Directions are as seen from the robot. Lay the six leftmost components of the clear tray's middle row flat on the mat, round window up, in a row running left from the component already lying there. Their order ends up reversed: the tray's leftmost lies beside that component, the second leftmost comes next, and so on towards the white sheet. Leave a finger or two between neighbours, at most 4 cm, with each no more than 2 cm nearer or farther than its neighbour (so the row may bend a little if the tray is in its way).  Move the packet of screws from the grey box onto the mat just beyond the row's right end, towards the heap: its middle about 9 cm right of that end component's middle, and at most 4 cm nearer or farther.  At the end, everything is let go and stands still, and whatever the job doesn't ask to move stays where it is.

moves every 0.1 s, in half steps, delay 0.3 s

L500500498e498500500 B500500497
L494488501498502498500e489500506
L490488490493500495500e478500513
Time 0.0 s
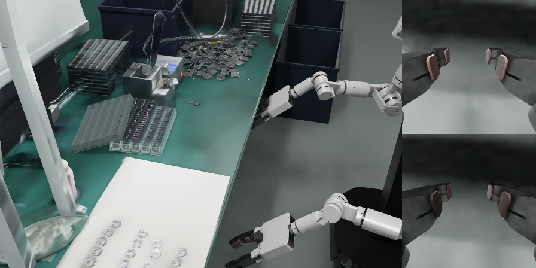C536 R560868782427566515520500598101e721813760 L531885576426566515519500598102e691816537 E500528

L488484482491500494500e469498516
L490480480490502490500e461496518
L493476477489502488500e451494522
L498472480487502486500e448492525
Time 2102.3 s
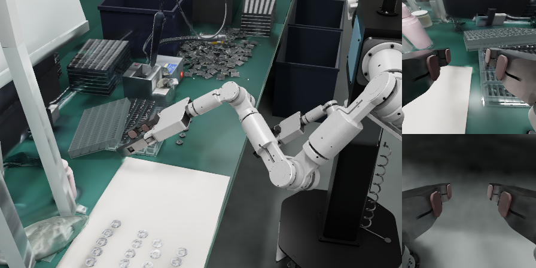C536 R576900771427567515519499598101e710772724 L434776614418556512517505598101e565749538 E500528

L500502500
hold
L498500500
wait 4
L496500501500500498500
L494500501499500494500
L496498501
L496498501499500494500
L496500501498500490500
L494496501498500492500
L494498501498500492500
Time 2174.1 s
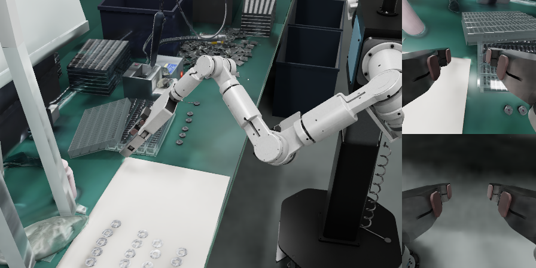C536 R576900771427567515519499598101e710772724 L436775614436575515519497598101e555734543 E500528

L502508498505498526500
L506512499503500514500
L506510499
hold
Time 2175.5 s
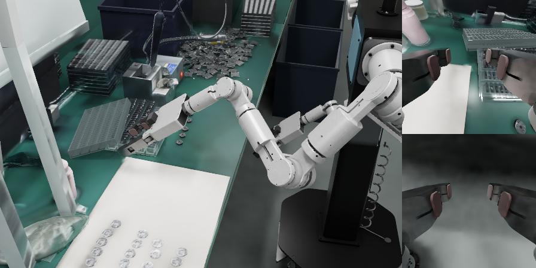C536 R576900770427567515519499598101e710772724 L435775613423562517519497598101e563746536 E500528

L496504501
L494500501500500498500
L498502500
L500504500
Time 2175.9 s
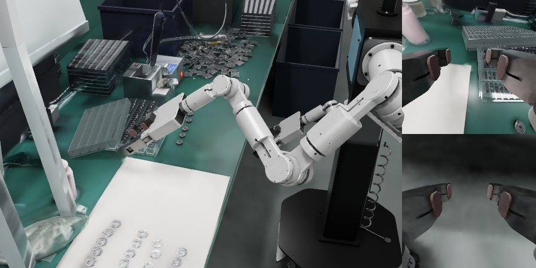C536 R576900770427567515519499598101e710772724 L433776613425564516519497598101e561744537 E500528

L500506500
L498506500
L500504500
L500504500
L500504500
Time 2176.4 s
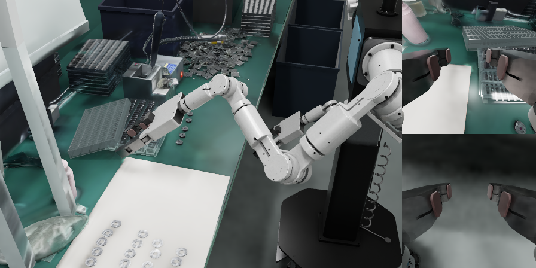C536 R576900770427567515519499598101e710772724 L433776613425564516519497598101e561743538 E500528

L500504500
L500506500
hold
hold
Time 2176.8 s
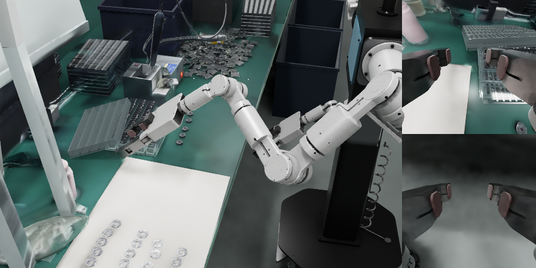C536 R576900770427567515519499598101e710772724 L433777613425564516519497598101e561743538 E500528

hold
hold
L502502500
L504502499
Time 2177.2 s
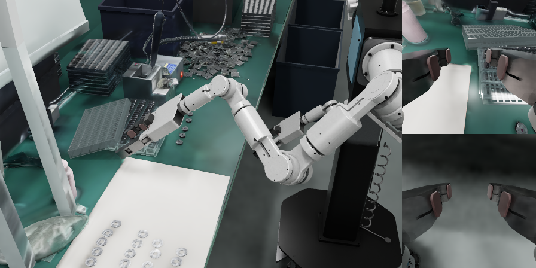C536 R576900770427567515519499598101e710772724 L433777613425564516519497598101e561744538 E500528

hold
L502500500
L504500499
L504502501
L504500499
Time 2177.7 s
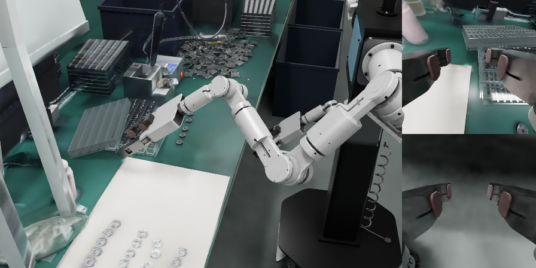C536 R576900770427567515519499598101e710772724 L433777613425564516519497598101e561744538 E500528

hold
hold
hold
hold
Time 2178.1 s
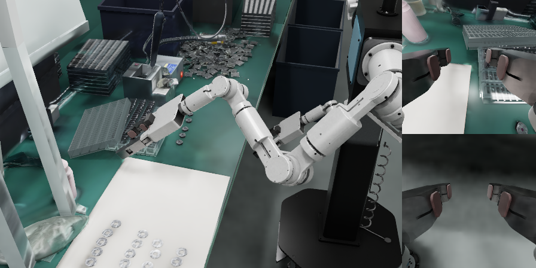C536 R576900770427567515519499598101e710772724 L433777613425564516518497598101e561744538 E500528

L500502500499500494500
L500504502498500488500
L498500500497502486500
L496496501497502486500
L496496501499500494500
L498496500
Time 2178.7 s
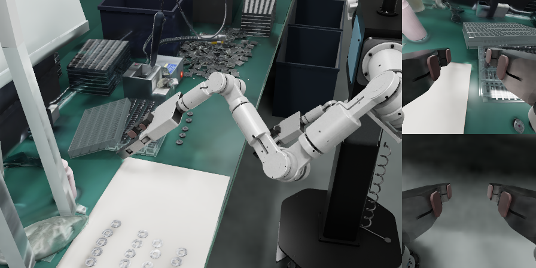C536 R576900770427567515519499598101e710772724 L433777613430569516519496598101e559740539 E500528

hold
hold
hold
L500498502
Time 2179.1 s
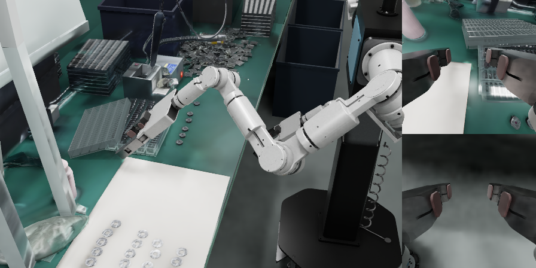C536 R576900771427567515519499598101e710772723 L433777613432571516519496598101e556737541 E500528

L502494502
L502496500
L500496500
hold
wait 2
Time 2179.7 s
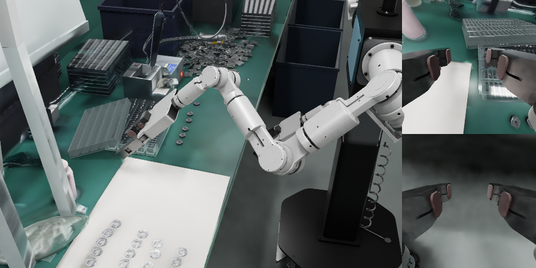C536 R576900771427567515519499598101e710772723 L433777613432572515518497598101e556737541 E500528

hold
L502498500
hold
L502500498
L502498498
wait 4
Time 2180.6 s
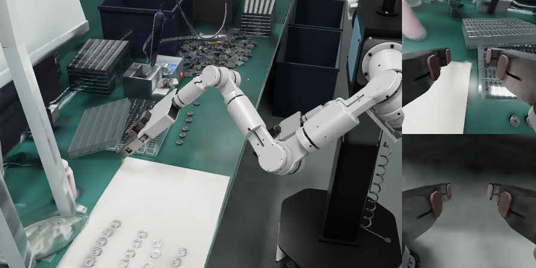C536 R576900771427567515519499598101e710772723 L434777613432572515519497598101e556737541 E500528

L502498500
hold
L502498500
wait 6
L500498500
L502498500
L502498500
hold
hold
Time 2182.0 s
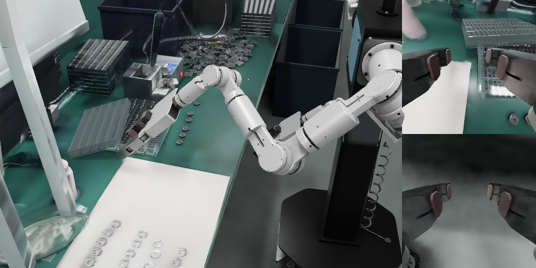C536 R576900771427567515519499598101e710772723 L434777613432572515519497598101e556737541 E500528

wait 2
L502498500
L502496502
hold
L502498500
hold
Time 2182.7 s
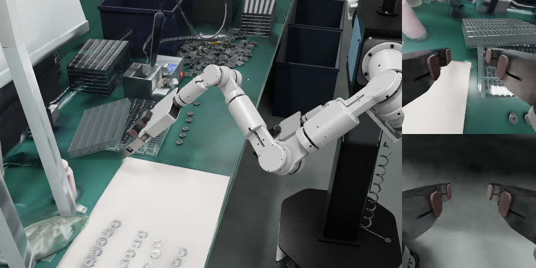C536 R576900771427567515519499598101e710772723 L435776613432572515519497598101e556737541 E500528

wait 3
L500502500500500502500
L498504500501500506500
L500506500
L502506500501500506500
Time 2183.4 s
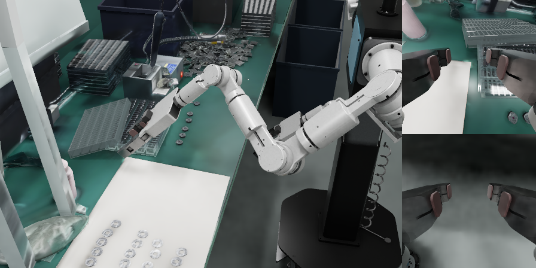C536 R576900771427567515519499598101e710772723 L435776613432572515519497598101e557738541 E500528

L500504500502500508500
L502508500
L500506500
L498504500
